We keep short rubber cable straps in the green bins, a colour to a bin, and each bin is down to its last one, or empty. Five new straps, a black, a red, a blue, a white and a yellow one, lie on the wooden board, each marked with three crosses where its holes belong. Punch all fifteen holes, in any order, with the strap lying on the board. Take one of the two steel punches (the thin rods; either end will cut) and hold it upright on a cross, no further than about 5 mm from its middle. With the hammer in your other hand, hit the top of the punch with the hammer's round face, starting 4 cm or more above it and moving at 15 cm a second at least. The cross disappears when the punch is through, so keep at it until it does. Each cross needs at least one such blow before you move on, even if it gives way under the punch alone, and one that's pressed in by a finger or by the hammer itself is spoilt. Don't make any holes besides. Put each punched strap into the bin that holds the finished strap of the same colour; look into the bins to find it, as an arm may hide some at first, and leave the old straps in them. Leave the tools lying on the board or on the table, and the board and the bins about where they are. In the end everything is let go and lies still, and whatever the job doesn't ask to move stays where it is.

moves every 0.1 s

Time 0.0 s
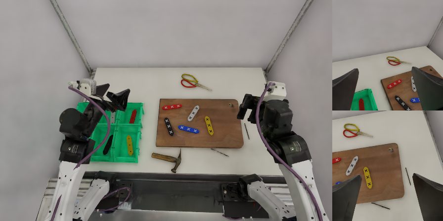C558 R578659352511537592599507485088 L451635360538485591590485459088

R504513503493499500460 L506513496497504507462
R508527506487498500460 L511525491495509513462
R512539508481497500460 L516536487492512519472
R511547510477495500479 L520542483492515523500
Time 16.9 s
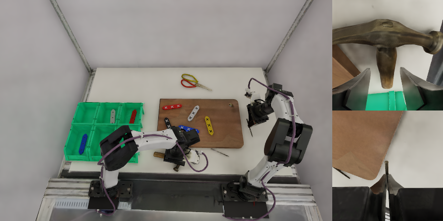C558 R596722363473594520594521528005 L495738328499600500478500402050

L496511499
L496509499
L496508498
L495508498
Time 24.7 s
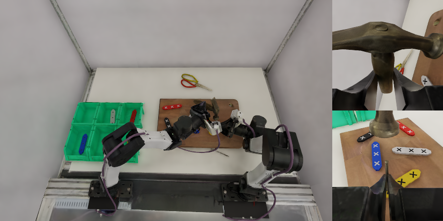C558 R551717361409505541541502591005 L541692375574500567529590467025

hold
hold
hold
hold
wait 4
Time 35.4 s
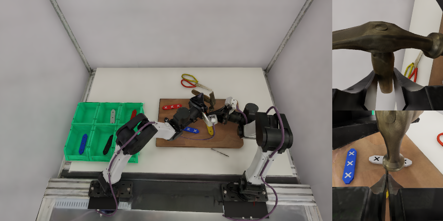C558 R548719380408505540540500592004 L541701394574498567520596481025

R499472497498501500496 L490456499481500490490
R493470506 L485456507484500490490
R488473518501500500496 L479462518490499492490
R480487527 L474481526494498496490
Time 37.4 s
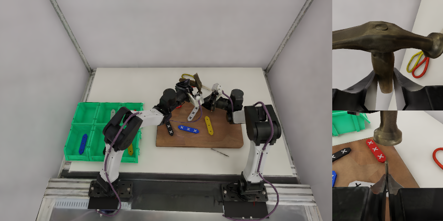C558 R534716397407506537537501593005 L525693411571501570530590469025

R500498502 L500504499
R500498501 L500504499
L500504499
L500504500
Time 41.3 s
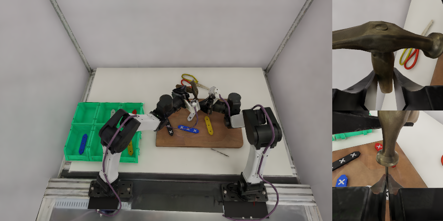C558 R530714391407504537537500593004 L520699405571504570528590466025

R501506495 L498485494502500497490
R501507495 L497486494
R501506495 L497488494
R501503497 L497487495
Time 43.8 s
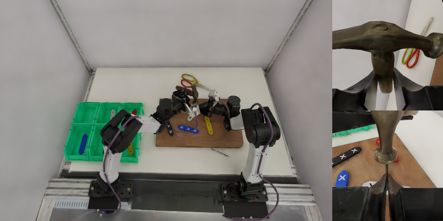C558 R530719389407505537537501593004 L520701403571501570523594475025

R501510499497500499496 L503518497514500512490
R500502499499500499496 L498496500503500504490
R500499499 L495492503492500501490
R499485500500500500497 L493476505486501495490
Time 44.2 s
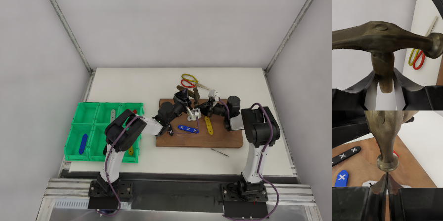C558 R530719389407505537537502593004 L522701402571499570520596481025

R498472501 L491458507481501489490
R494472493 L489458499486501488490
R491474489 L487463494492500490490
R488483485 L487476489497500493490
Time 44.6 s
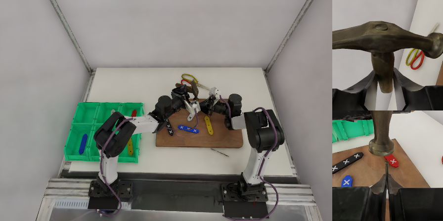C558 R530713389408505538538500593004 L519692401571501570528591470025

R489495486 L490495490497501497490
R492503490 L491508492497500500490
R495503494 L492508495
R496503495 L493503496
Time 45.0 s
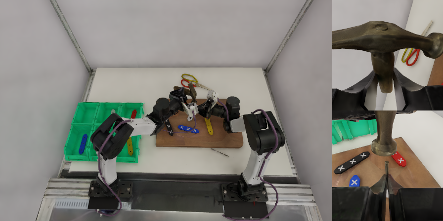C558 R527714384407506537538503593004 L517695398571504570528590466025

R495502495 L493500497
R495502496503500500497 L494495497502500497490
R495503496503500500497 L494493497503501496490
R495505496 L495494496503500496490
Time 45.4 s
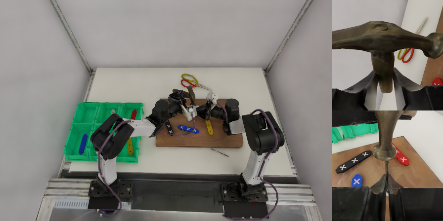C558 R526715382407506538538502593005 L516698396571506570527590465025

R495504498 L496492498503500496490
R496504499 L496489500503500497490
R497503501 L498487501503500497490
R498503500 L498488501503500497490
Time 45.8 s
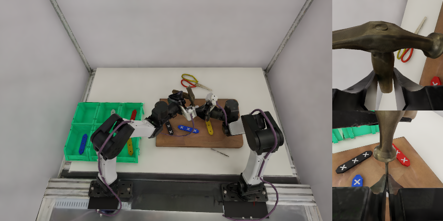C558 R525715382407505538538501593005 L515698396571505570528590465025

R498503500 L498488501503500497490
R498503500 L498488501503500497490
R498503500 L498489501503500497490
R499502500 L498491500502500498490
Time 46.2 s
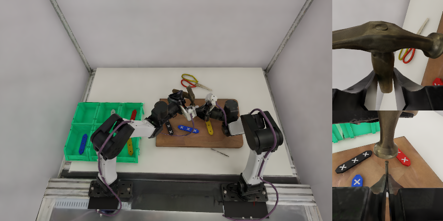C558 R525716382407505538538501593005 L515697396571503570529590467025

L498493500
L499496500
L499498500
hold
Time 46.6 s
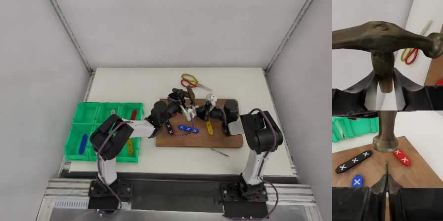C558 R525716382407505537538501593005 L515695396571501570530590468025

hold
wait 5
R500506500499500499496 L499487501494501495490
R500513500 L497471503489501490490
R500513500 L497471503489501490490
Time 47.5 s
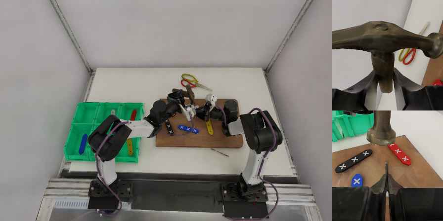C558 R525717382407506537538501593005 L515694395572502570532588464025

R501514500498500499496 L500489503499500498490
R502511499498500499496 L505514502508500507490
R503513498496500498496 L509541500513500516490
R504515498495500498496 L509556499518500521490
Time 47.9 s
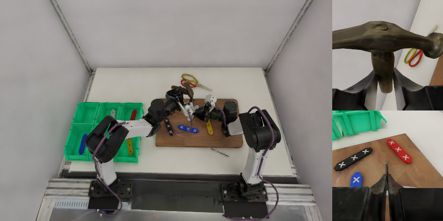C558 R525718382407506537537501593004 L514691396571498570533589468025

R505515498495500498496 L511565495520499524490
R504515497495500498496 L512559493522499524490
R502510497496500499496 L507520497514499513490
R501502498 L501496500503499505490
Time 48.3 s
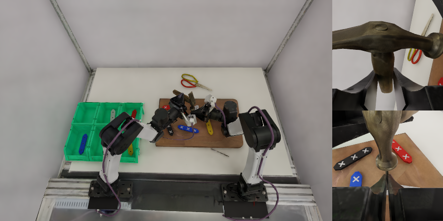C558 R525719382407506537537501593004 L516701394572496569521597484025

R500499498498500499497 L497492503492500501490
R500486499 L495476505486500495490
R499472500499500499497 L495460507482500488490
R493470509 L490465516485500490490
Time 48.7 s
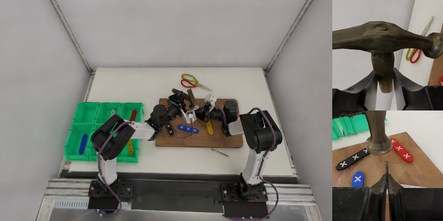C558 R525717382407507537537503593004 L515693394572499570526593475025

R487469518 L487475525489500493490
R480479528 L483495531493500498490
R477490530 L482512533493501502490
R477500531 L483516532494502503490
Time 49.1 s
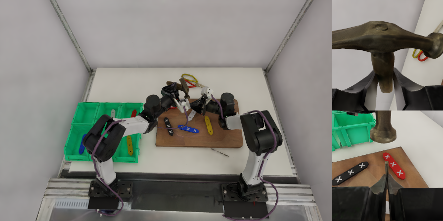C558 R519710389407505536536499593004 L507687402570498572532590472025

R477505530 L486514533496503502490
R484504522 L494513525497503502490
R486500520499501500497 L496516523496503502490
R488497519 L498515520497503502490
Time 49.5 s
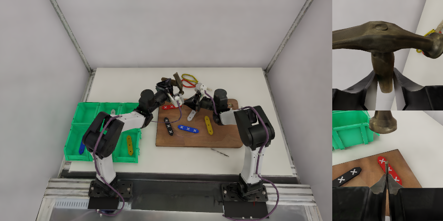C558 R514712395407507537537500593004 L501688408570499571532590471025

R487496520 L497512522497503502490
R488497517 L497512520497502502490
R490500512 L497515518497501501490
R493502510 L500518515497501501490
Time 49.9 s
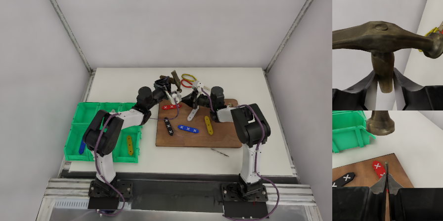C558 R511713399407507537537499593005 L499689412571499571531590470025

R494504509 L502520513497501501490
R494503509 L502518513
R493501509 L500513514
R492500509 L500510514
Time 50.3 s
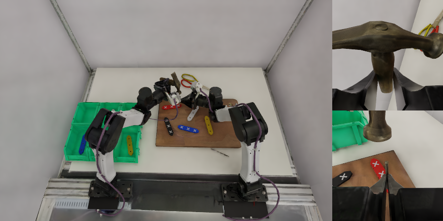C558 R510717400407508537537501593005 L498693413571502570530589467025

R493498508 L500508513
R495495507 L502506512
R496492506 L503503510
R496490506 L503502510
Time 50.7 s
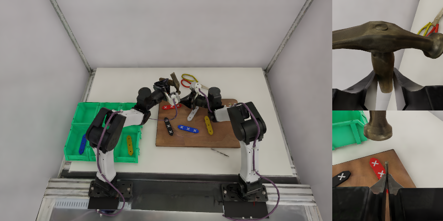C558 R510718401407509537537502593005 L498694414571502570530589467025

R496491506 L503502509
R496491506 L503502510
R497492504 L502503508
R498495502 L501503505
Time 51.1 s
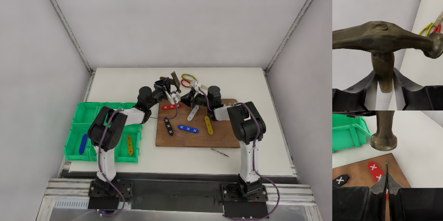C558 R509716402407507537537500593005 L498695416571501570530590468025

L501501502
hold
L501498500
hold
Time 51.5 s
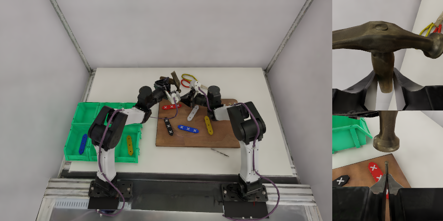C558 R509716402407507537537501593005 L498695416571501570531590468025

hold
hold
R501506500 L498486501494501495490
R501513500499501500496 L497471502489501490490
R501513500 L497471502489501490490
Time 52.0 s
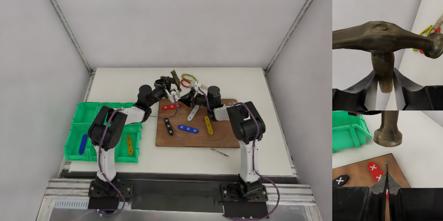C558 R509716402407507537537501593005 L499694417572501570533588465025

R502514499 L497488498498500499490
R502512498498500499496 L499509493508500508490
R503513497497500499496 L503531490514500516490
R504515496496500499496 L504546488518499520490
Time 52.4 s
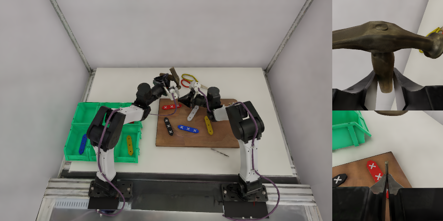C558 R509718403408507538538501593005 L498690418571498570534588468025

R504515496496500499496 L505560487519499523490
R504515496496500499496 L508562485520499525490
R504510496497500499496 L504525489512499514490
R503502497 L498496493501499505490
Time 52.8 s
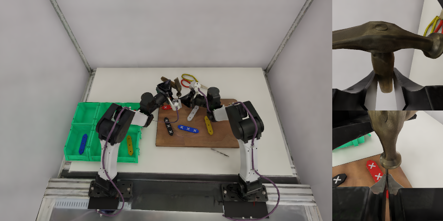C558 R509719403408507538538501592004 L500700416572495569520597486025

R502499497499500499497 L495494496490499501490
R501486497500500499497 L492478498483499495490
R500472498501500500497 L492460500480499489490
R491472497 L485461499484499489490
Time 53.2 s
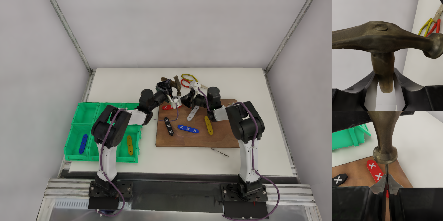C558 R509718403408508538538502592004 L500696416572500569524594474025

R484472496 L478468499490499491490
R479476496 L475488496493499496490
R485483496 L482506495492500500490
R492490498 L488517492492501502490
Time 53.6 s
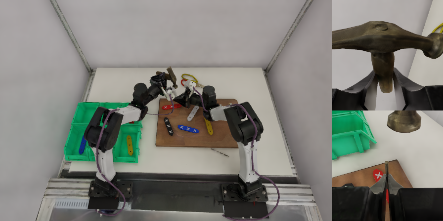C558 R502715401407507536537501593004 L494688418571497571532591473025

R497493501 L492518489493501502490
R498495501 L491517488495501502490
R496497500 L490515490496500501490
R494499499 L489512491
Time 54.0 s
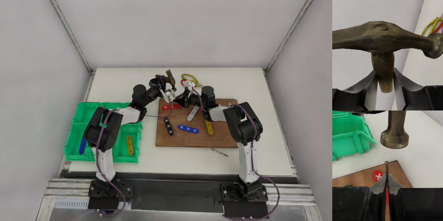C558 R501715401408507537538501593005 L492693417571501570530590469025

R494501500 L490510492
R495503500 L491509492
R497503501 L493507492
R499502501 L494507493
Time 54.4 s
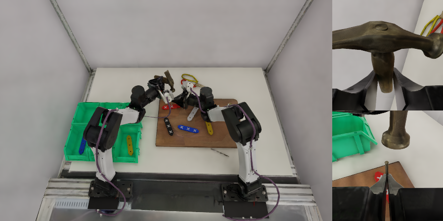C558 R500716401408507537538501593005 L491693417571500570531590469025

L495507493
L496508493
L496508493
L496509493
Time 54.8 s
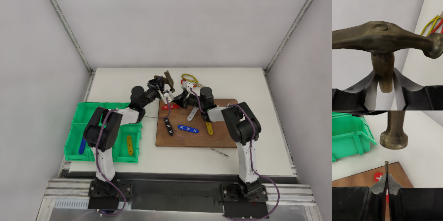C558 R500715401408507538538501593005 L490694416571500570531590469025

L496507494
L497501496
L498496498
R500502500 L499493499
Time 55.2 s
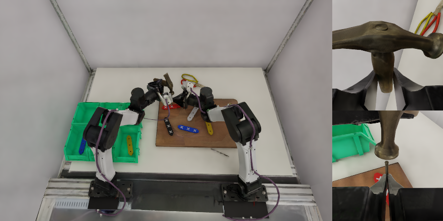C558 R500715401408506538538500593005 L489697415571502570530589467025

L500493499
L500495499
L500498500
hold
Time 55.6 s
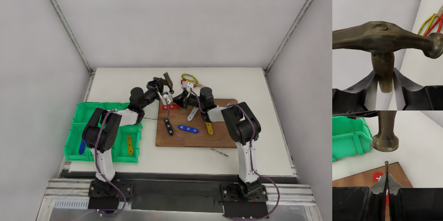C558 R500716401408506538538500593005 L489694415571501570531590468025

L501503501
L501503501
L501502500
L501503501
L500502501
L501502500
L501502500
L500502501
R501506499499499500496 L500487502494501495490
R502513499499499499496 L499472503488501490490
R502513499 L499470503489501490490
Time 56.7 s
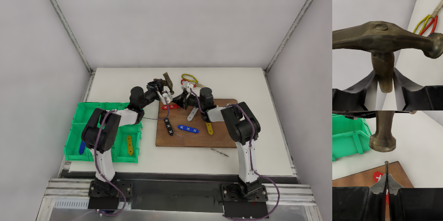C558 R500717401408507538538501592005 L489695415572504570533586461025

R502514498498499499496 L500481503500500498490
R503511498498499499496 L503502500511500506490
R504513497497499498496 L506529497516500514490
R506515497496499498496 L507546496521500519490
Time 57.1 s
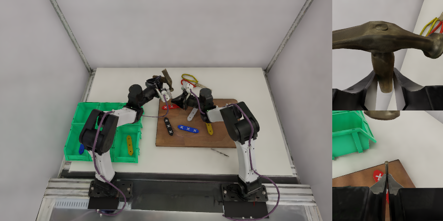C558 R500718401408507538538501593005 L489690415571501570534587465025

R506515497496499498496 L508557494522499522490
R505515497496499498496 L510554492524499523490
R503509496497499498496 L506515495516499512490
R501502496498499499496 L501494498503499504490
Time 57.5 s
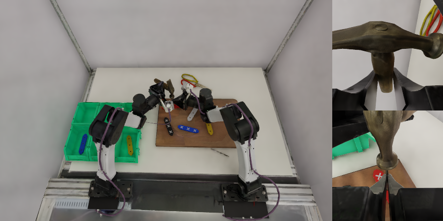C558 R500719401408507538538501593005 L491701414572497569519597484025

R501499497499499499496 L498492501492499499490
R501485498 L496476503485500493490
R501471499500499500496 L495458506482500487490
R492471498 L488459505487500488490
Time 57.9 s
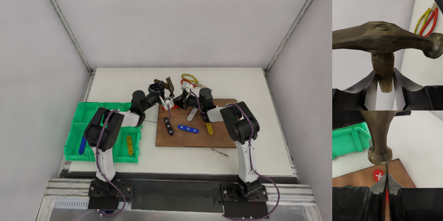C558 R500718401408508538538503592005 L490696413572503569524593472025

R485471497 L481467504493499491490
R480474496 L478486500496500495490
R484480495 L486504500495500498490
R489487496 L492513497495501500490
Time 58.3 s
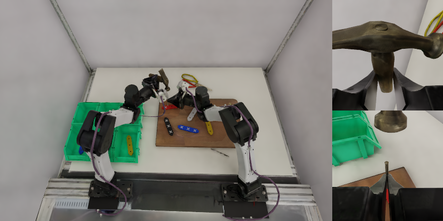C558 R494715400407508536536502593005 L484689415571499571531590470025

R495491500502501501496 L495515495496501500490
R496493501 L495514495497502501490
R494495500 L493512497
R493497500 L493510498
